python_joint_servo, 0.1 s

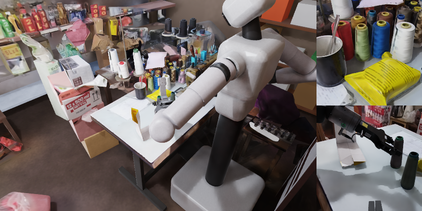R joints -58 23 3 -125 5 -15 42, 194 -61 129, 51 82 -24, 85 -53 0, 0. L joints -21 64 71 -113 -53 0 16, 399 121 73, 69 -51 -50, -59 -81 1, 53. Camera -284 864 861, 53 -57 -63, -73 -68 -1
right.servo_j([-1.018, 0.395, 0.052, -2.176, 0.094, -0.268, 0.734])
right.gripper.move(0.000)
left.servo_j([-0.372, 1.116, 1.242, -1.969, -0.931, 0.008, 0.278])
left.gripper.move(0.053)

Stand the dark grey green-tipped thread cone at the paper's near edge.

left.servo_j([-0.383, 1.098, 1.242, -1.949, -0.929, 0.017, 0.264])
left.gripper.move(0.011)
